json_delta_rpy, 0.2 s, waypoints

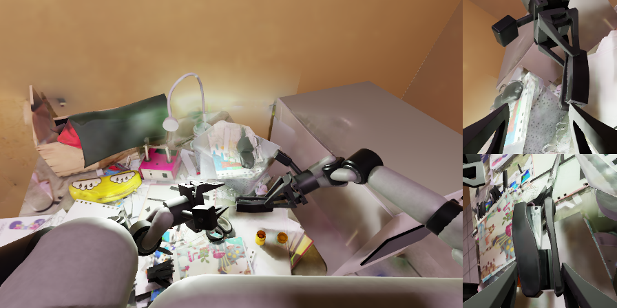R 421 -46 95, -21 84 -49, 83 -11 -55, 39. L 388 79 160, 52 -82 -23, -60 -17 -78, 55. Base. Camera 64 58 618, 72 0 -70, 1 -100 1

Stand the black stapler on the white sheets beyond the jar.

{"right": {"position": {"x": 0.6, "y": -16.8, "z": 2.6}, "rotation": {"roll": 1.2, "pitch": 6.2, "yaw": 4.8}, "grip": 0.37}, "left": {"position": {"x": -5.0, "y": -19.3, "z": -12.3}, "rotation": {"roll": 6.5, "pitch": 3.0, "yaw": 3.8}, "grip": 0.62}}
